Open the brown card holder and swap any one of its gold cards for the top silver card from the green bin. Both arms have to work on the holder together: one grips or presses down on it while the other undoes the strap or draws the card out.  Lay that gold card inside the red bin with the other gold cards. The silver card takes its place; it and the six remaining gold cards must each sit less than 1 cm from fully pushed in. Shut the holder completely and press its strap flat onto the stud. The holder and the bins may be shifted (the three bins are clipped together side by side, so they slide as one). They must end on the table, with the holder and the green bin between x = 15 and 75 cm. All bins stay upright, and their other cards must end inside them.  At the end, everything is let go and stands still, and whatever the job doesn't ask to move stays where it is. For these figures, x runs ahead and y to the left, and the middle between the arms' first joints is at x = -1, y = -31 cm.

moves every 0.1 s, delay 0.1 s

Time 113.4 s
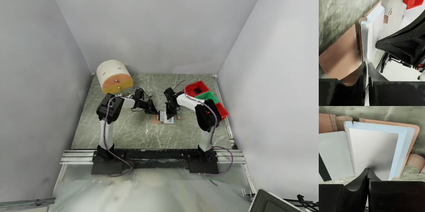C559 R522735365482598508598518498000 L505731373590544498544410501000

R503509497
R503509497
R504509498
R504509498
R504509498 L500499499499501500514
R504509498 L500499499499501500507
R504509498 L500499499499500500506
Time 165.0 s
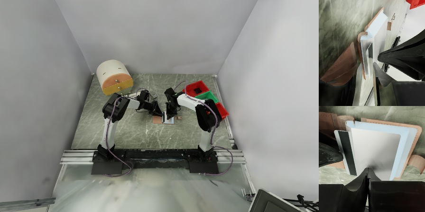C559 R522735365480598507598520497000 L512736372590543495543410498007

R505509500500501496500 L500500501501500500494
R505509500500501496500
R505509500500501496500
R505509500500501496500
R505509500500501496500 L503500501
R505509500500500496500 L506500501501501500500
R505509499500500496500 L508500501
R505509499500501496500 L511500501502502499500
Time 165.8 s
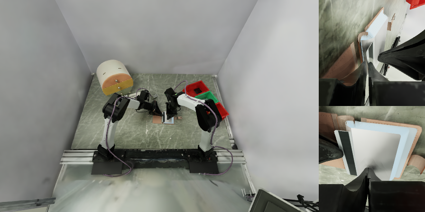C559 R522735365480598507598520497000 L513736372590542494542409498000

R505509499500501496500 L513500500503502499500
R505509500500501496500 L513500500503503499500
R505509500500500496500 L510500500503502500500
R504509500500500496500 L510500500503502500500
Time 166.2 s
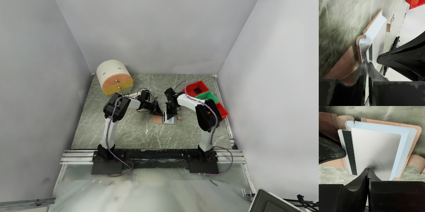C559 R522735365481598507598520497000 L514736373591542493542409498000

R504509499500500496500 L509500499503501500500
R504509500500501497500 L509500499503501500500
R504509500500501496500 L509500499503501500500
R504509500500500496500 L509500499503501500500
R504509500500500497500 L508500499503501500500
R504509500500500497500 L508500499503501500500
R504509499500500497500 L508500499503501500500
R504509500500500497500 L511499499504502500500
R504509499500500497500 L513498499504502499500
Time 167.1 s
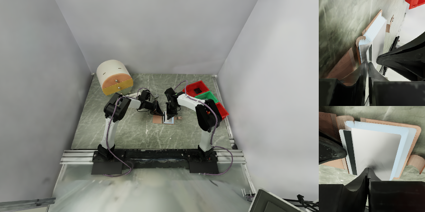C559 R523735365481598507598519497000 L514736373591542493542409498000

R503509500500500497500 L514498499504503499500
R503509500500500497500 L512498499504502499500
R502509500500500497500 L508499499503502499500
R502509500 L503499500503501499500
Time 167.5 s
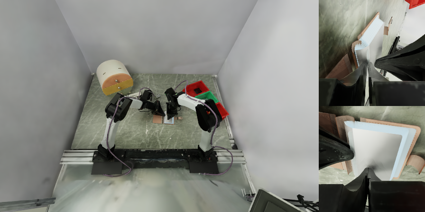C559 R523735365481598507598519497000 L517736372590542492542409496000

R502509500 L503499500503501499500
R502509500500500497500 L503499500503501499500
R502509500 L503499500503501499500
R502509500 L503499500503501499500
R502509500 L503499500
R502509500 L503499500
R502509500 L503499500
R502509500 L502499500
R502509500 L502499500
R501509500 L501499500501500500500
R501509500 L499500500500500500500
R501509500 L499500500500500500514
R501509500 L499500500500500500514
R501509500 L499500500500500500513
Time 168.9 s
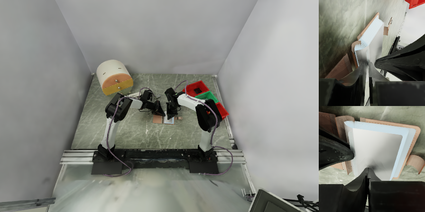C559 R523735365482598507598519497000 L518735373591541492540409494013

R501509500 L497502499
R501509500 L495503500498499502500
R501509500 L495503500498499502500
R501509500 L495503500498499502500
R501509500 L484496502497497506500
R501509500 L473490503496495510500
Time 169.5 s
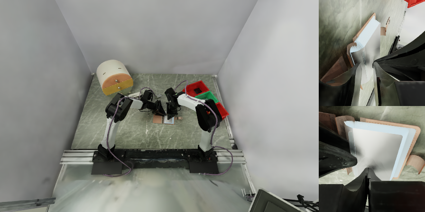C559 R523735365482598507598519497000 L518735372591541492541409494014

R501509500 L468486503496495516500
R502509500 L464479507498495520500
R502509500500500497500 L467480508501496524500
R502509500500500497500 L472481505502498525500
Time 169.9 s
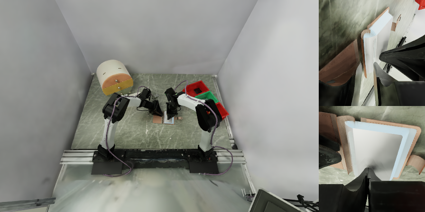C559 R523735365481598507598519497000 L511734374583556494556417498014

R502509500500500497500 L474484501501499526512
R502509500500500497500 L473486498500499527512
R502509500500500497500 L472488498500499527509
R502509500500500497500 L473488497500500528500
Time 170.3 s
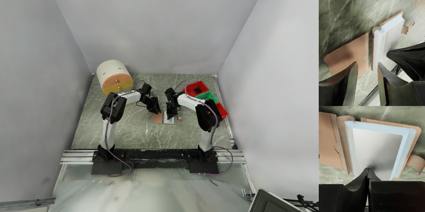C559 R523735365481598507598519497000 L505732377567574496574433498026

R502509500500500497500 L475491495501500527500
R502509500500500497500 L476495495500500527500
R502509500500500497500 L480500493499500521500
R502509500500500497500 L482505493498499517500
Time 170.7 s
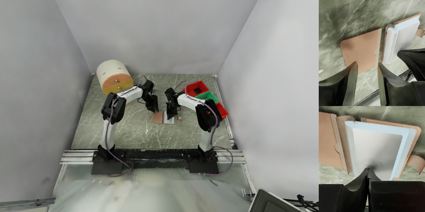C559 R523735365481598507598519497000 L501729377548587498587452495026

R502509500500500497500 L485510494497499514500
R502509500500500497500 L487513495497499513500
R502509500500500497500 L490513496497499512500
R502509500500500497500 L492512497498499511500
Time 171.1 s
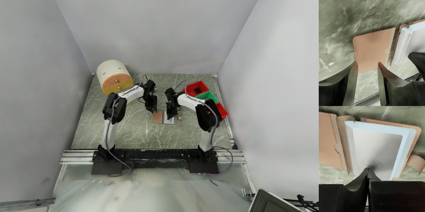C559 R523735365481598507598519497000 L498732377540592498592460495026

R502509500500500497500 L492511497498499510500
R502509500500500497500 L493508497498499508500
R502509500500500497500 L494505497498499506500
R502509500500500497500 L495502497498499504500
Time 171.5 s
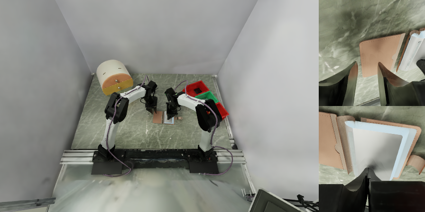C559 R523735365481598507598519497000 L497735377532595498594468495026

R502509500500500497500 L497501497498499503500
R502509500500500497500 L497501497498499502500
R502509500500500497500 L498501497
R502509500500500497500 L498501496
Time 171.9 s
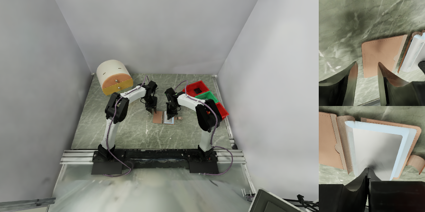C559 R523735365481598507598519497000 L496735377531595498595469495026

R502509500500500497500 L499500497
R502509500500500497500
R502509500500500497500
R502509500500500497500
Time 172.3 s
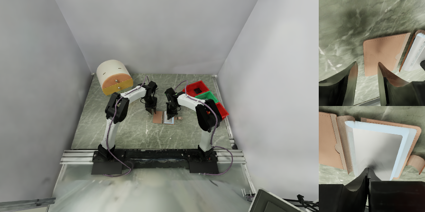C559 R523735365481598507598519497000 L496735376530595497595470495026

R502509500500500497500
R502509500500500497500 L501503501
R502509500500500497500 L501506501
R502509500500500497500 L501508501
R502509500500500497500 L502510500
R502509500500500497500 L502511500
